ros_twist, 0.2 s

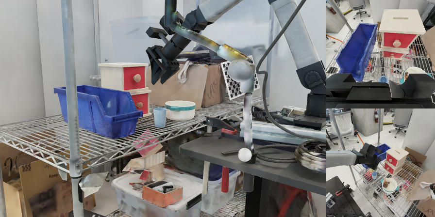R 502 105 167, 69 16 -70, 17 -98 -5, 55. Camera -223 885 283, 66 -73 -20, -74 -67 0

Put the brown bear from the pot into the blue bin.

twist: {linear: {x: 0.025, y: -0.138, z: -0.032}, angular: {x: 0.04, y: 0.09, z: 0.19}}
gripper: {position: 0.054}
